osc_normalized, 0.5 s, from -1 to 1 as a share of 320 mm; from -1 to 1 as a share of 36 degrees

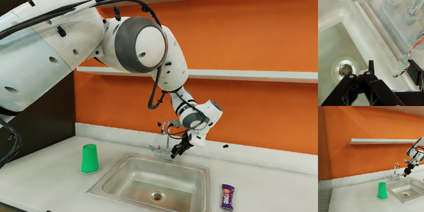R 660 -245 184, 26 48 -84, 87 -49 -1, 55. Camera -100 -353 560, 95 27 -16, 28 -96 4

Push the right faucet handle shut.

[0.049, -0.008, 0.005, 0.022, -0.016, -0.042, -0.27]
